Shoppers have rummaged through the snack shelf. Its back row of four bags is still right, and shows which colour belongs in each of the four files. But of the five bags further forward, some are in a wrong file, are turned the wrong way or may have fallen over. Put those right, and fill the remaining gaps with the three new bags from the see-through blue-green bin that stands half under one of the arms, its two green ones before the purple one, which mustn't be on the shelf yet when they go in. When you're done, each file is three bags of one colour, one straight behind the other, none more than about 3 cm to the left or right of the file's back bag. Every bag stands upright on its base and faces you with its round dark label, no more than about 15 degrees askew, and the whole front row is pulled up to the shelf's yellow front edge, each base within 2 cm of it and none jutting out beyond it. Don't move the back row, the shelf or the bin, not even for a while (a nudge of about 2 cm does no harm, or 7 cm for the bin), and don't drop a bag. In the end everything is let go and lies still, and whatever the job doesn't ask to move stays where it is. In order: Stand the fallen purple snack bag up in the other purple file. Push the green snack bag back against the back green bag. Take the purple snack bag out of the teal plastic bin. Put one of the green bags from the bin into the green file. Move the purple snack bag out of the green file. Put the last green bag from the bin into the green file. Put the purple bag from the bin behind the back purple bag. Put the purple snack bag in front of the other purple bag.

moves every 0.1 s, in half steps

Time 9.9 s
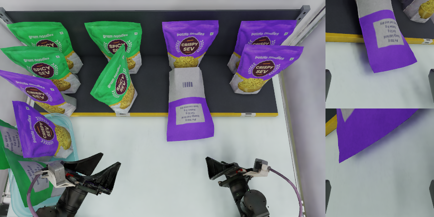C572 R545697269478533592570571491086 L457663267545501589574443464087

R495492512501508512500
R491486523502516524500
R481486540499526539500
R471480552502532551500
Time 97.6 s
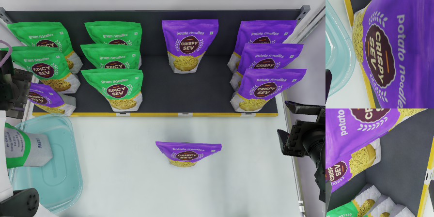C572 R584645292521569569500571429085 L386657314444576533520473594086

hold
hold
hold
L499500496498500499460
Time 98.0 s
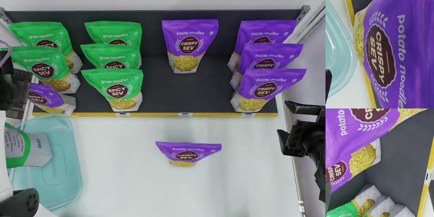C572 R584645292521569569500571429085 L386657314444576533519473594080

L498498492498500499460
L497494488500500500460
L497490488502500500460
L498488490502500500460
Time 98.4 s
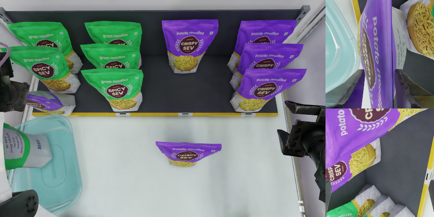C572 R584645292521569569500571429085 L386657312444577531519475595021

L499488494502500500473
L498492500502502500486
L500492502504502499487
L500492502504502499487
L500490502
L500478498506502501490
L501466494506500501490
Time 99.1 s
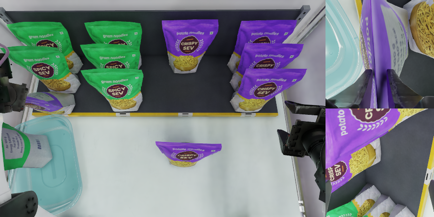C572 R584645292521569569500571429085 L385657311444577531519476595014

L500452490511500502490
L499436488513500503490
L499434494517500502490
L500432498519500504490
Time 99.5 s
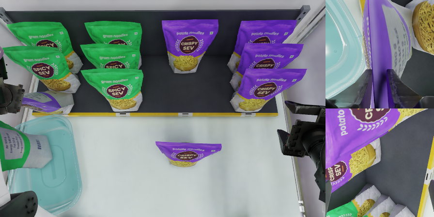C572 R584645292521569569500571429085 L385653308444577531519476595014

L499446504519500504490
L500456508519500502490
L498458511519500502490
L498458511519500502490
L498458511519500502490
L500458510519500502490
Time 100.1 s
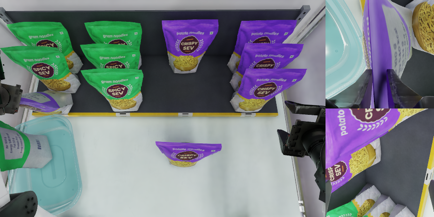C572 R584645292521569569500571429085 L385652308444577531519476595014

L500460510517500502490
L501464512517500502490
L501474514515498503490
L500488516513498501490
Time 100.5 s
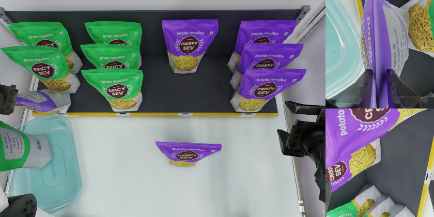C572 R584645292521569569500571429085 L385647306443575534520472594014

L499496521508498500490
L497502521506498501490
L500504516
L499506515
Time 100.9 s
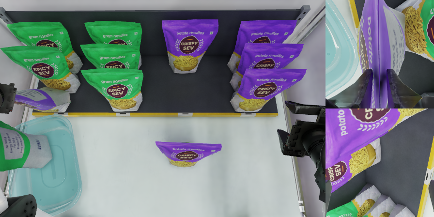C572 R584645292521569569500571429085 L385646308443573537520469593014

L498508511
L498510507
L497512505
L499512504
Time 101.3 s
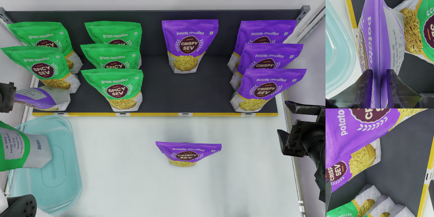C572 R584645292521569569500571429085 L385646308443573537519467593014

L499510504
L499512504
L497510503
L498506500
hold
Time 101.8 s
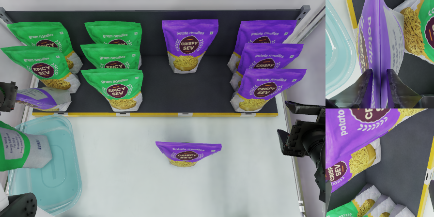C572 R584645292521569569500571429085 L385647309443573536519469593014

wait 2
L504490483505490495490
L509482469511480487490
L517464459519478483490
L523444451524478482490
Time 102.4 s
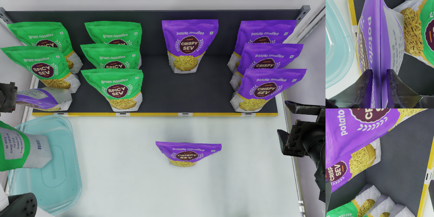C572 R584645292521569569500571429085 L385648308443575534511466593014

L537420448526496490490
L548400443528512497490
L574398447522536507490
L597410452513554513490
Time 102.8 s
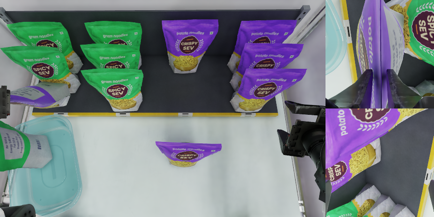C572 R584645292521569569500571429085 L390637302443570543513456589014

L619444463501572520490
L625476474490580527490
L633506472480584529490
L638518468478584530490
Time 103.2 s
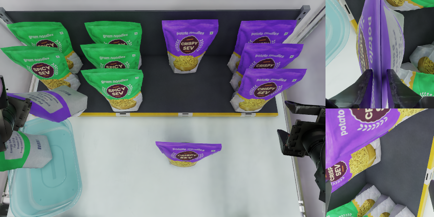C572 R584645292521569569500571429085 L408634297453567557548465580014

L639532452477574524490
L635544436476564520490
L629554419475548514490
L620564409476536510490
